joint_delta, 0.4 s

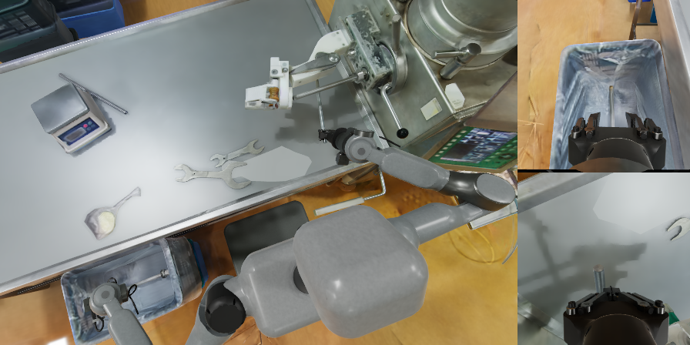R joints 40 1 -80 130 -42 14 -59, 456 -305 182, 59 1 -81, 28 93 22, 0. L joints 121 -46 -86 -104 -126 19 -72, 113 714 37, 0 45 -90, 100 1 0, 49. Camera 115 85 1212, 24 -8 -97, -33 -94 0

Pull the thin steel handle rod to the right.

R496447496505482508519500 L500500500500500500500501
